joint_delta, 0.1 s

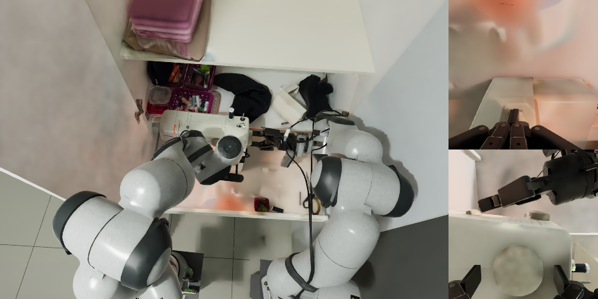R joints -11 29 0 -122 81 85 119, 520 -45 203, 0 100 1, 1 -1 100, 90. L joints -52 -8 29 -152 29 159 132, 439 38 144, 28 0 -96, 1 100 1, 0. Camera 7 35 1168, 42 2 -91, 9 -100 2

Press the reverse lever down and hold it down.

R500499500499500501498500 L500500500500500500500499
